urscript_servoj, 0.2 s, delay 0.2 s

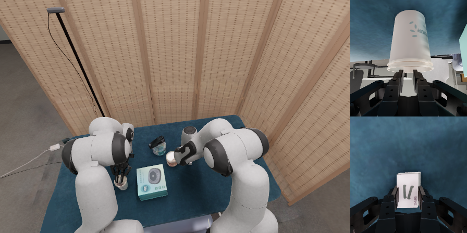R joints 11 20 6 -138 -5 158 78, 469 -104 25, 0 0 -100, -98 21 0, 29. L joints 3 29 0 -118 11 85 -38, 324 315 103, -87 15 -47, -17 -98 0, 17. Camera -123 10 1106, 68 -4 -73, -6 -100 -1
servoj([0.1883, 0.3545, 0.0979, -2.4158, -0.0934, 2.7649, 1.3637]) # right
rq_move(167) # right
servoj([0.0518, 0.4995, -0.0078, -2.0601, 0.1937, 1.4878, -0.6640]) # left
rq_move(204) # left

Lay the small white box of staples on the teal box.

servoj([0.1769, 0.2832, 0.1116, -2.4357, -0.0751, 2.7141, 1.3491]) # right
rq_move(255) # right
servoj([0.0556, 0.4508, -0.0074, -2.0918, 0.1921, 1.5025, -0.6609]) # left
rq_move(203) # left
